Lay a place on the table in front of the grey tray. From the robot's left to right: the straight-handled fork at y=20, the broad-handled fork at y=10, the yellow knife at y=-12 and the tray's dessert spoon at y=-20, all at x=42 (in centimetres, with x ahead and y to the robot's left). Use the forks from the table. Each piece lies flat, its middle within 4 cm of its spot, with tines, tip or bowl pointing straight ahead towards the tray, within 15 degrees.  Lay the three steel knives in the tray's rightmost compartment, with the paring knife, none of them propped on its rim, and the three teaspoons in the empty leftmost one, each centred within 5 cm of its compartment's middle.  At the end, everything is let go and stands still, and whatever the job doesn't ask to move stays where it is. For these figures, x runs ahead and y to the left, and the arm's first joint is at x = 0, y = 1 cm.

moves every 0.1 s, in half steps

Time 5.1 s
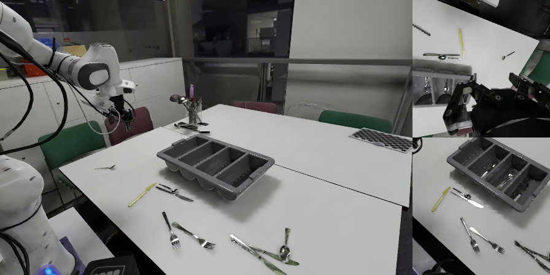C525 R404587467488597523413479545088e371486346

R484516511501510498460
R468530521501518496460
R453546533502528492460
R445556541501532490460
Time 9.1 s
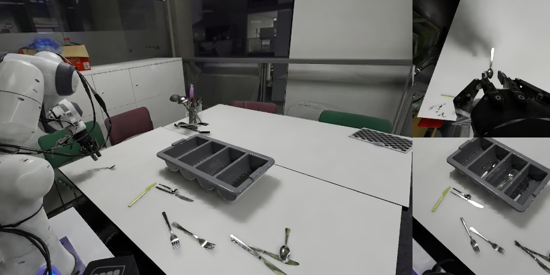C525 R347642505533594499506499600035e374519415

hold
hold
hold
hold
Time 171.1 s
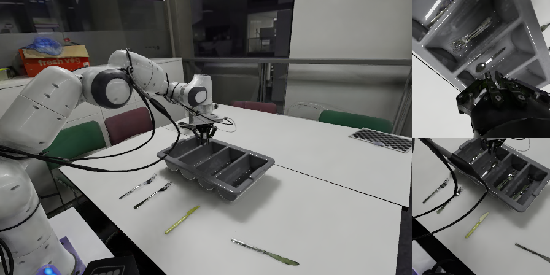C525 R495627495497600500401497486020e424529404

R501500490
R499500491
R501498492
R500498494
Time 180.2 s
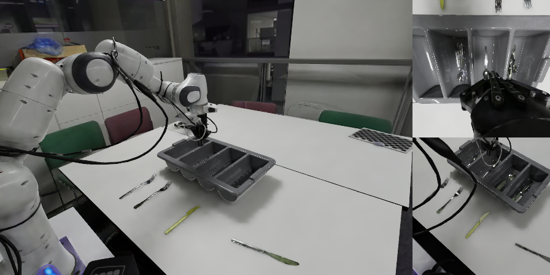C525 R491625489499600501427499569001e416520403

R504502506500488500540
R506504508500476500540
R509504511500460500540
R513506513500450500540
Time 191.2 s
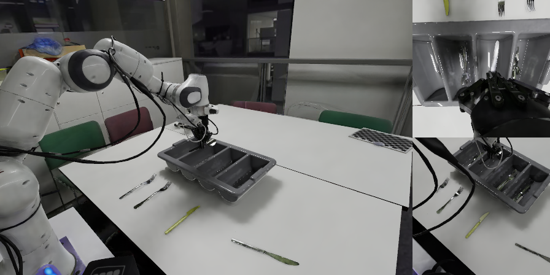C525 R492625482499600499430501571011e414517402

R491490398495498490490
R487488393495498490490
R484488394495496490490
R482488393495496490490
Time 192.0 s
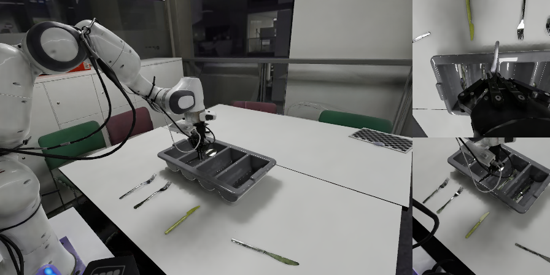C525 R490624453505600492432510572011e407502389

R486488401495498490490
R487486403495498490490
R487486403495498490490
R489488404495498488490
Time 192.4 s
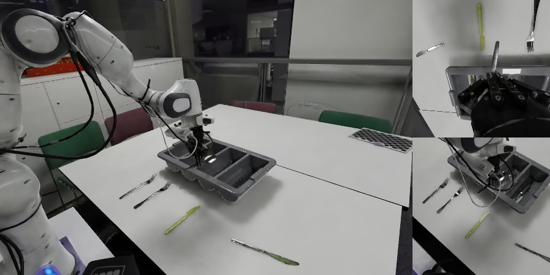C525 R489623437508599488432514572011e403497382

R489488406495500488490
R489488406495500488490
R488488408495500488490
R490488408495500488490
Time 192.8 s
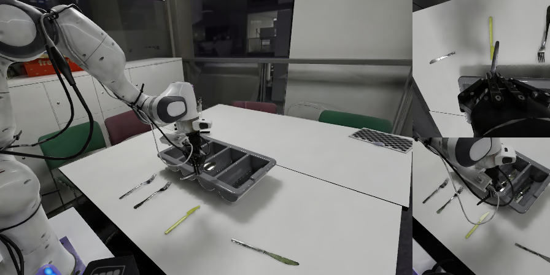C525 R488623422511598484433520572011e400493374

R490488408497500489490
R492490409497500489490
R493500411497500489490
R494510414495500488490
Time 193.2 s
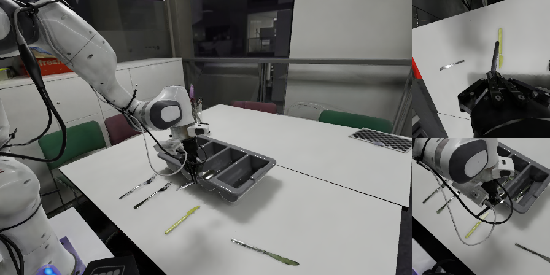C525 R486623408514597480435524572011e398490368

R498530422495500488490
R500544430495500488490
R503562444495500488490
R507572454495500488490
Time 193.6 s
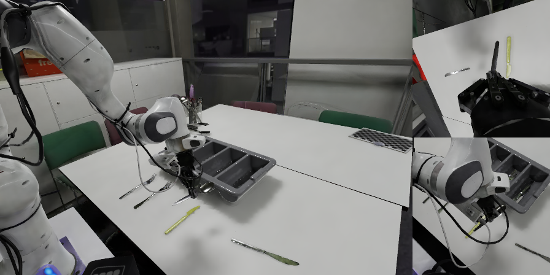C525 R484630397518596477437529572011e398490366

R512584464495500490490
R515592467495498490490
R519594475495498490490
R519588479494498492490
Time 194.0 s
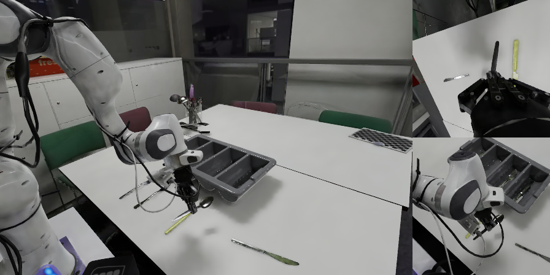C525 R483642391521594474439533572011e403493372

R520574485496498492490
R521562494497498495490
R523550501497498495490
R525540506499496496490
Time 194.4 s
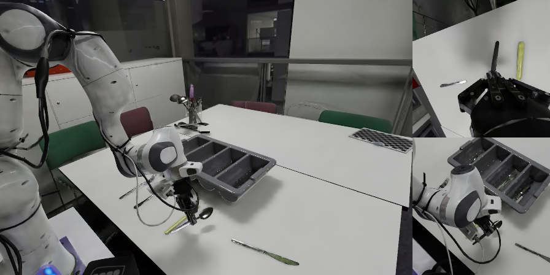C525 R482651388521594472439534572011e408498379

R529534509500496494490
R529530509500496494490
R527524509499496496490
R527524509499496496490
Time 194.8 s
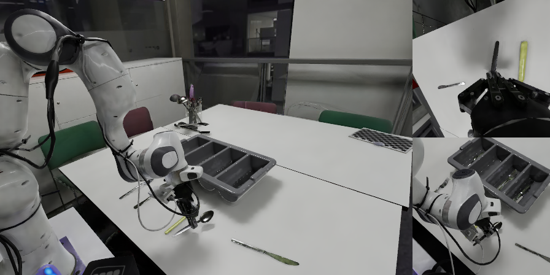C525 R482655388521594472440535572011e410500382

R526524511499496496490
R523526512499496496490
R523522512499496496490
R523516512499496496490
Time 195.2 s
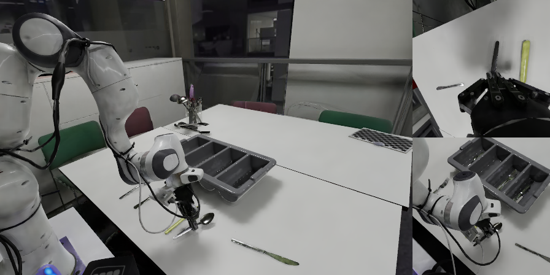C525 R482657388521594472440535572011e411502384

R523510512499496496490
R522508511499496496490
R522506511501496496490
R522506511501496496490
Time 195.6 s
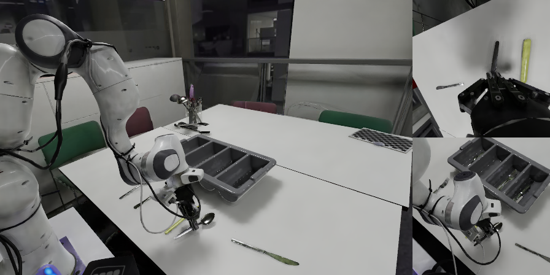C525 R483658389522594472440535571011e412502385

R518506508
R513506504
R508504501
hold
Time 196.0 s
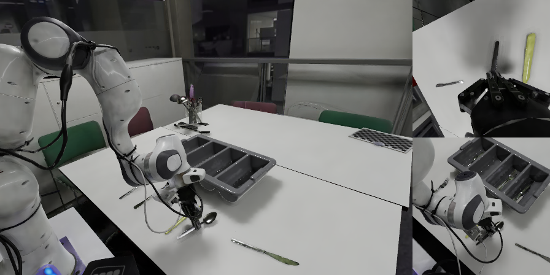C525 R485658390523593472439536571011e413504386

hold
hold
hold
hold
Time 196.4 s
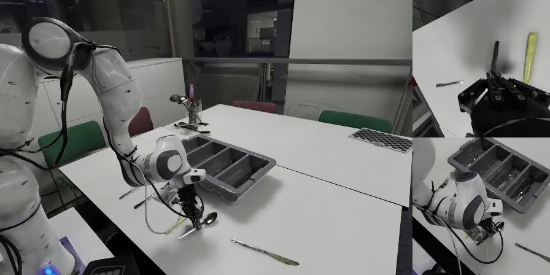C525 R486659389524593472439536571011e413504386

R496498501
R495498503
R495498503
R495498503
R495498503
R496498501
R496498501
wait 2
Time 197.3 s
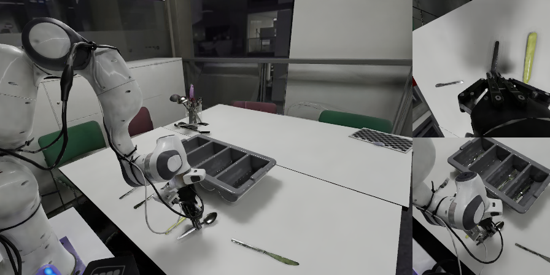C525 R486659390523593473439536571011e413504386

R498498499500500500517
R498498499500500500517
R498498499500500500517
R497498497500500500508
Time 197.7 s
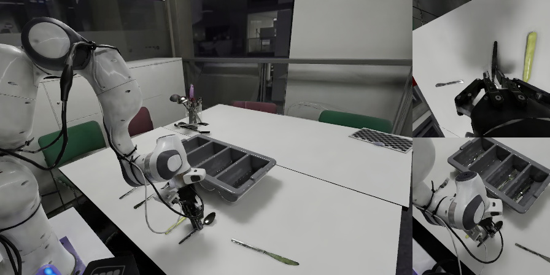C525 R486658390524593473439536571028e413503385

R502468494500504500500
R509436492502508501500
R530430480506524502500
R545436471511536504500
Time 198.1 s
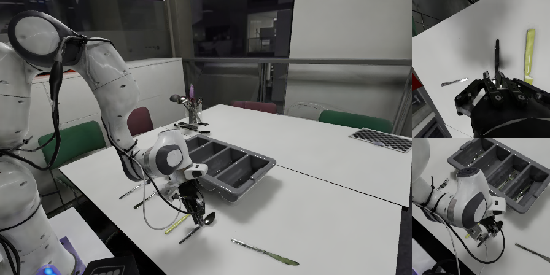C525 R488652389523594474445535576028e412500381

R556456464515544507500
R565476462515546507500
R568490465515546505500
R570498472513546504500
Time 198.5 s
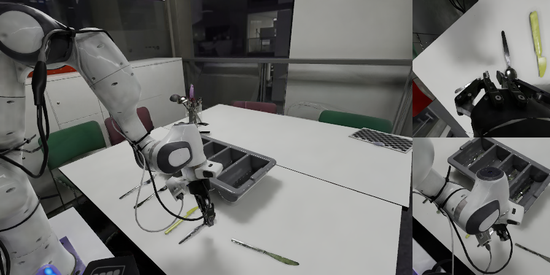C525 R497646382516596479466526591028e413498374

R571502475514546502500
R573506475514546502500
R575510476514544502500
R576514474512544502500
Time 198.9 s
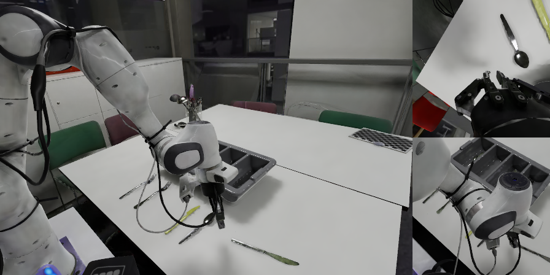C525 R507643377513598484491517598028e417499371

R577514477513546500500
R577516477513546500500
R578516479513548498500
R575518482513548498500
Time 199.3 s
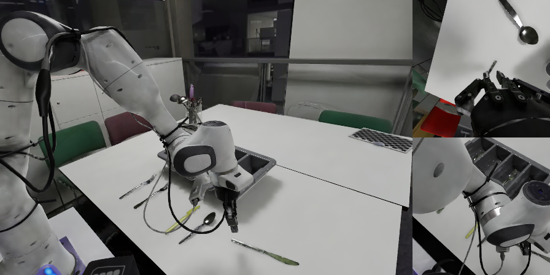C525 R518641371514598489514509599028e422502370

R555520493509536499500
R549522497508532501500
R544522500508528501500
R542520499508528501500
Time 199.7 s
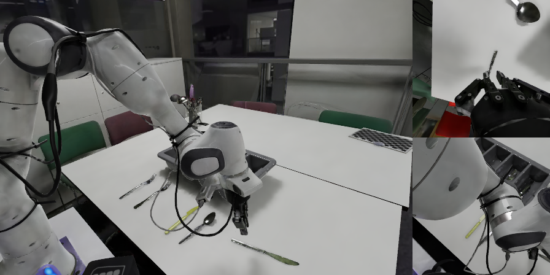C525 R525641368516598491530504595028e425504369

R538520500506524500500
R533522502504520501500
R528522505504518501500
R528524505503516503500
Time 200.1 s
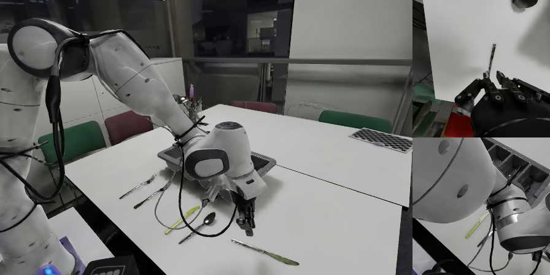C525 R529640367517598492540501592028e426505369

R527522502503514503500
R527522502503514503500
R524522504503512503500
R517524506503510503500
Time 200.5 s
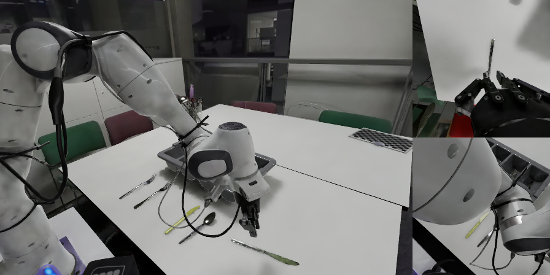C525 R532640366518598493545499589028e428506369

R512524508501506504500
R509524511501504504500
R507524511
R507524511
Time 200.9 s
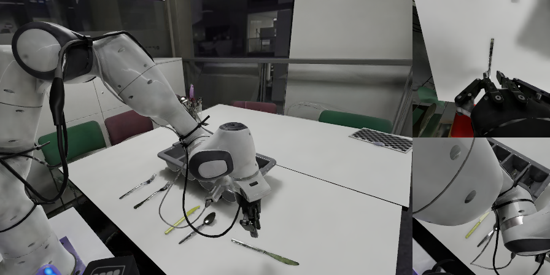C525 R532640365518598493546498589028e428507369

R506524513
R507522511
R505516510
R504508508
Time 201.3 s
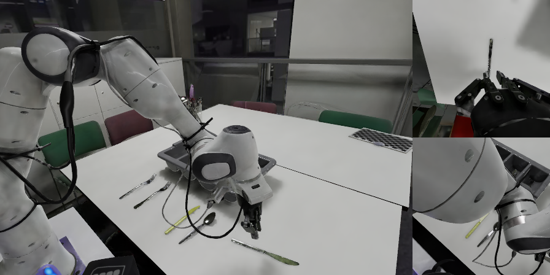C525 R533643366516598493547499588028e430509370

R501502504
R499496502
R496494499
R497494497
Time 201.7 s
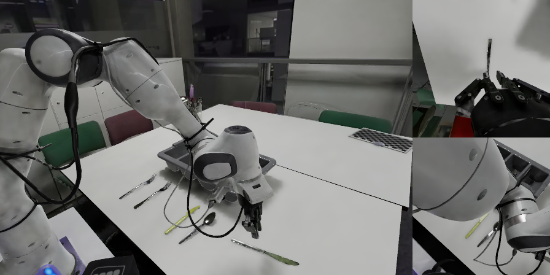C525 R534643367516598493547499588028e430509371

R495496496
R495496496
R494496498
R494496498
R496496501
R496496501
R491522501500500500507
R489546503500500500507
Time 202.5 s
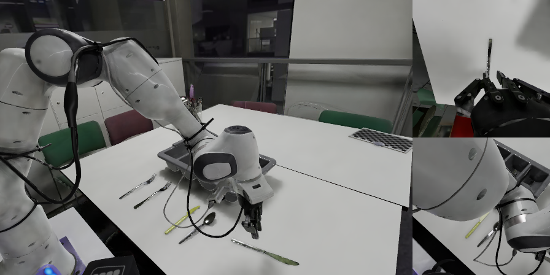C525 R533644367516598492547499588032e431510371

R491546501500500500506
R497556503
R505560504
R508560502
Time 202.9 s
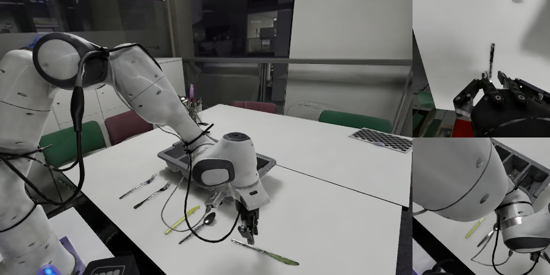C525 R530650367513599492548501588035e432512372

R510556501
R513542500
R515536501
R516532501502500494500
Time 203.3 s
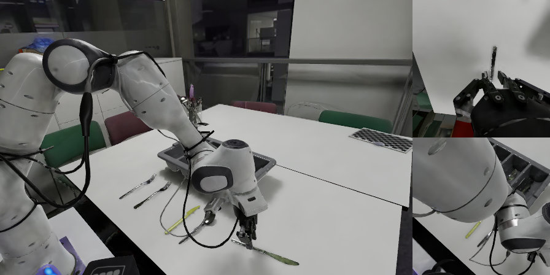C525 R529655367513599492548501588035e434514373

R519532500502500494500
R519534500502498494500
R521530500502498494500
R521530500502498494500
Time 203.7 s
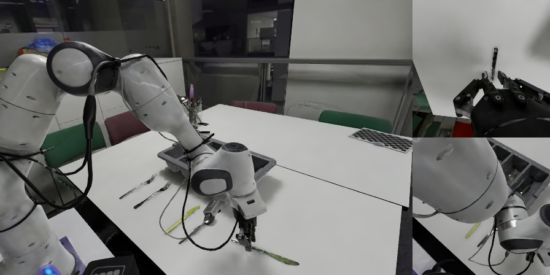C525 R529657367513599491548501588035e435515374

R523532499502500494500
R523528499502500494500
R523524499502500494500
R523520501502498494500
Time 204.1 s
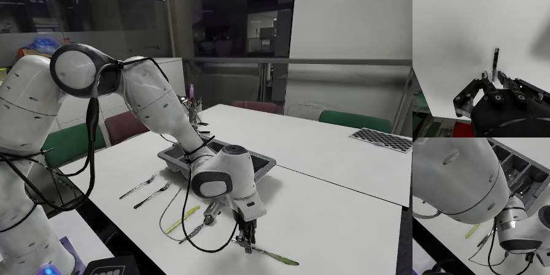C525 R529659367513599491548501588035e436517374

R523516501502498494500
R519514500
R513510500
R508506501
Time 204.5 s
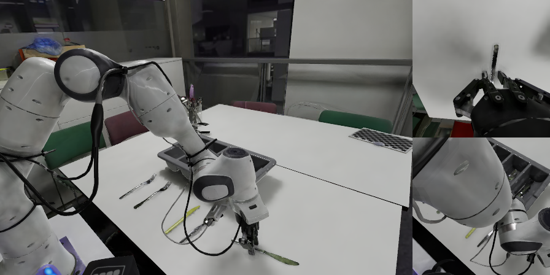C525 R532661367515598492547500588035e438518373

hold
hold
R497498501
R496498501
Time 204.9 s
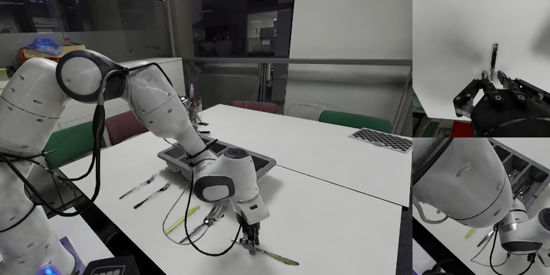C525 R532661367516598492547499588035e438519373

R496498499
R496498499
R496498499
R496498499
R496498499
R496498499
R496498499500500500466
R496498499500500500466
R496498499500500500468
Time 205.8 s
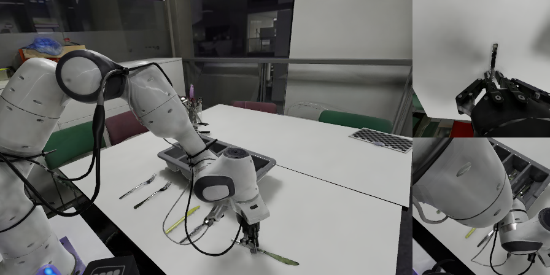C525 R532661367516598492547499588017e438519373

R496500499500500500479
R494500498500500500489
R494500498500500500491
R495468503500500500491
R494436504500498500491
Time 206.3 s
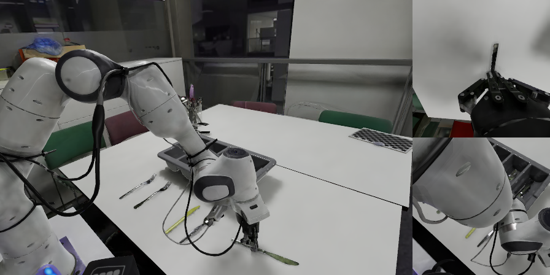C525 R532660367516598492547499588010e437518373

R496404530501486503491
R493380554503472505491
R489382578501460509491
R485394590499452510491
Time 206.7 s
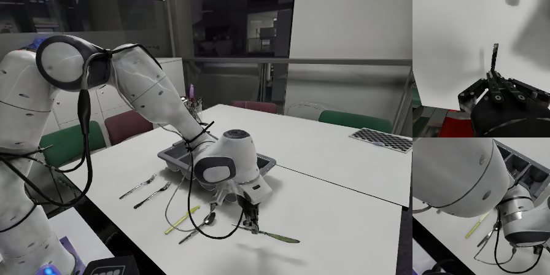C525 R534646375516599496534498594010e432511372

R484410594499450510491
R488420595499448510491
R495426593497448510491
R502424591497448510491
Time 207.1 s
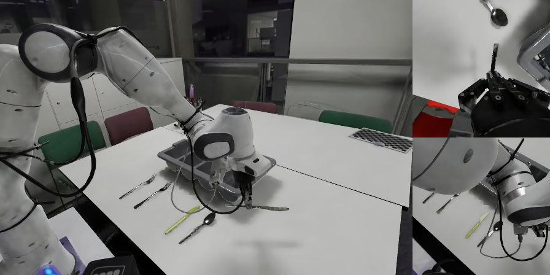C525 R531635390513599502509497600010e426506371

R505426588495448509491
R508426587495450509491
R507434582496452507491
R508440578494454506491
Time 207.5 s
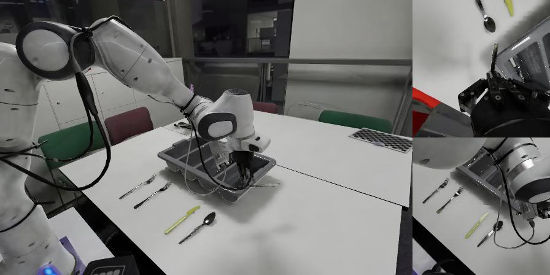C525 R531625405509599505483497598010e424504372

R508452578494456506491
R508460578491456508491
R511472582491456508491
R514482585492456506491
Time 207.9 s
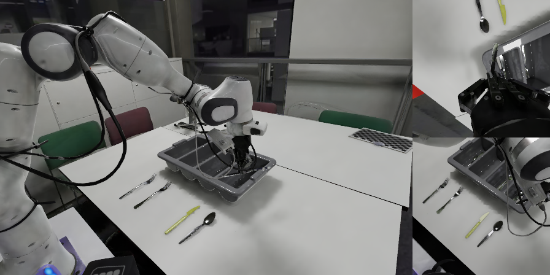C525 R529618417505600506461496592010e424505373

R518498586490458505491
R521510585490460505491
R523512560491470503491
R522516554491474503491
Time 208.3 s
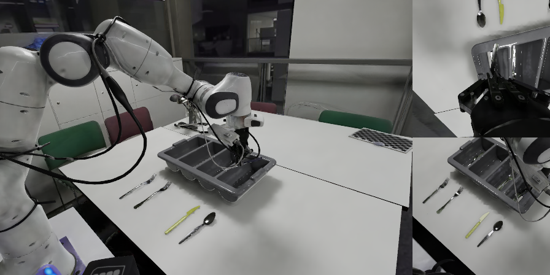C525 R529618429502600506444496583010e427509377

R523516545491476503491
R521514545491478503491
R521512538491482501491
R520510534491486501491
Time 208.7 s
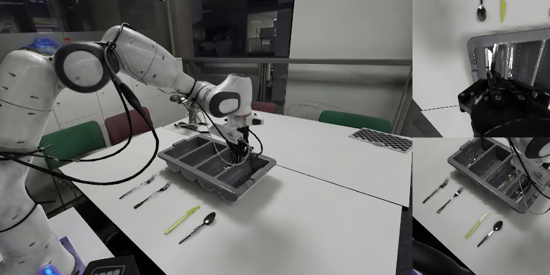C525 R530620435500600505435497576010e430513380

R519510527492488499491
R517508525492490499491
R516508522494490500491
R515506520493490502491
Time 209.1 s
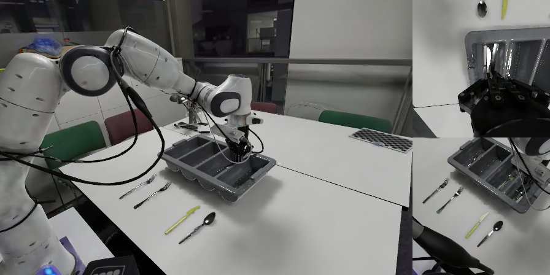C525 R530621439500600504431497572010e431515381

R515506520491490501491
R515506518491492501491
R515506513492494499491
R514504509494498500491
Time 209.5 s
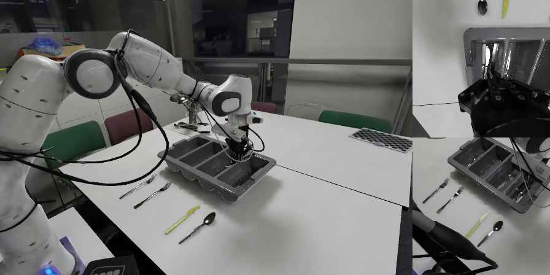C525 R530622441499600504428497570010e432517382

R513504504494500500491
R515502501494500500491
R513502500494500500491
R513502500494500500491
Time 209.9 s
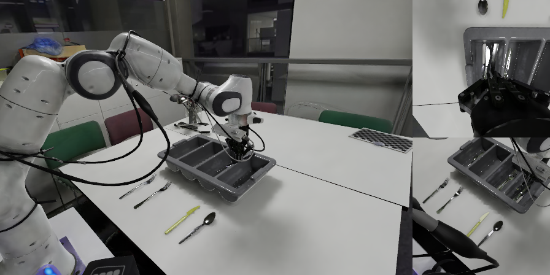C525 R530622442499600503428497569010e432517383

R512502502494500498491
R510500503
R506500502
hold
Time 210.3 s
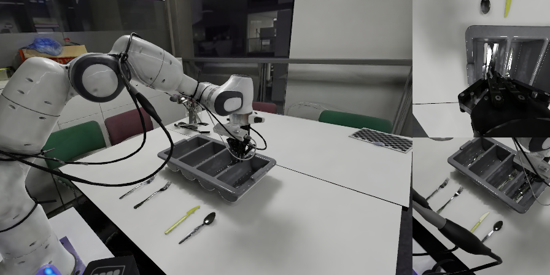C525 R532622442499600501427498569010e433519383

hold
hold
hold
hold
